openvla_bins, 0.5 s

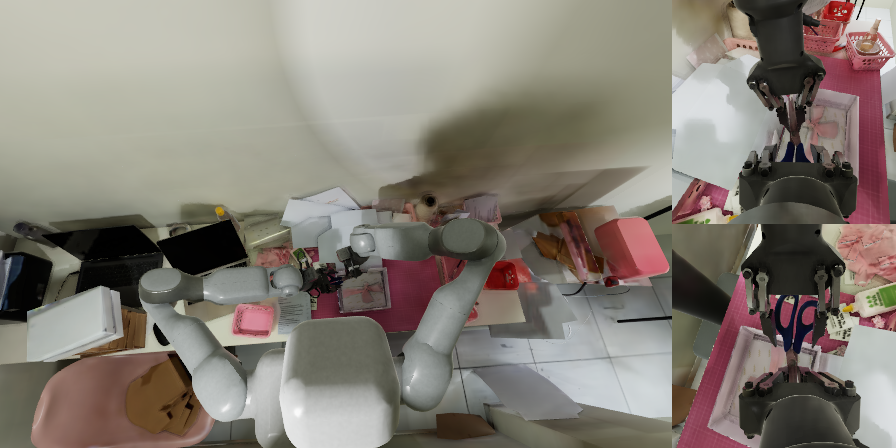R 49 209 1236, -13 54 83, -40 -80 45, 15. L 10 217 1221, 60 9 79, 34 87 -36, 53. Camera 1364, -1 -38 -92

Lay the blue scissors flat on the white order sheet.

128 128 128 128 128 128 0 136 128 138 128 128 128 148
